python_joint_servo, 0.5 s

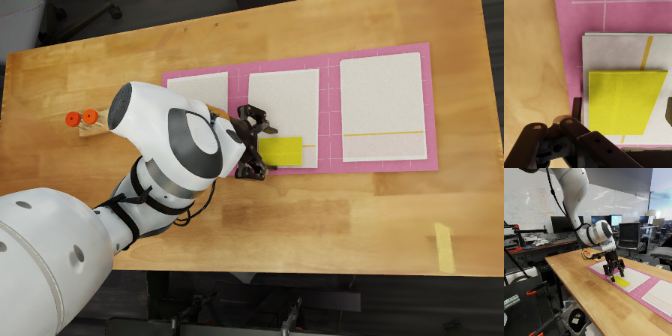R joints 14 35 -13 -118 -34 145 123, 568 -51 20, -1 -42 -91, 100 -1 0, 72. Camera 425 -196 706, 15 26 -95, 2 -96 -26
arm.servo_j([0.246, 0.610, -0.221, -2.062, -0.596, 2.538, 2.150])
arm.gripper.move(0.072)

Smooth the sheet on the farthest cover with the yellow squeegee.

arm.servo_j([0.248, 0.611, -0.222, -2.065, -0.604, 2.545, 2.151])
arm.gripper.move(0.067)
